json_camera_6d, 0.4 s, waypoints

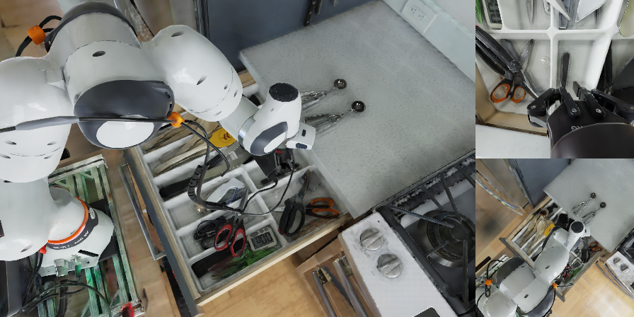R 139 26 992, 9 52 85, -46 -73 50, 27. Camera 783, 1 -45 -89
{"arm": {"position": [0.139, 0.026, 0.992], "rotation": [-0.881, 0.441, -0.173, -0.464, -0.730, 0.502], "gripper": 0.027}}

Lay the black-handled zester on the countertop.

{"arm": {"position": [0.142, 0.035, 0.992], "rotation": [-0.898, 0.411, -0.158, -0.421, -0.696, 0.581], "gripper": 0.027}}
